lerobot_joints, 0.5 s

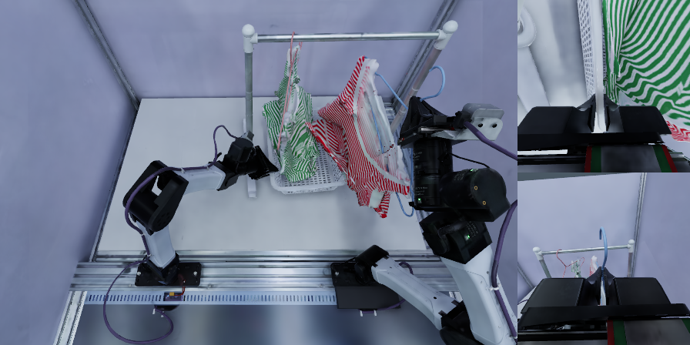R joints 31 39 73 -8 32 -12, 209 -286 555, 92 -5 38, -3 -100 -5, 4. L joints -37 105 55 15 11 -58, 344 -28 93, 53 -63 -56, 0 -66 75, 14. Camera -175 3 951, 51 2 -86, 0 -100 -2
{"right_j1.pos": 31.4, "right_j2.pos": 39.3, "right_j3.pos": 73.3, "right_j4.pos": -8.1, "right_j5.pos": 32.0, "right_j6.pos": -11.7, "right_grip.pos": 5, "left_j1.pos": -37.0, "left_j2.pos": 104.9, "left_j3.pos": 55.3, "left_j4.pos": 14.7, "left_j5.pos": 10.8, "left_j6.pos": -57.8, "left_grip.pos": 16}

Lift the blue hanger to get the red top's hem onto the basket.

{"right_j1.pos": 33.0, "right_j2.pos": 39.3, "right_j3.pos": 72.8, "right_j4.pos": -7.6, "right_j5.pos": 34.3, "right_j6.pos": -12.3, "right_grip.pos": 0, "left_j1.pos": -37.1, "left_j2.pos": 104.9, "left_j3.pos": 55.3, "left_j4.pos": 14.1, "left_j5.pos": 10.7, "left_j6.pos": -57.5, "left_grip.pos": 0}
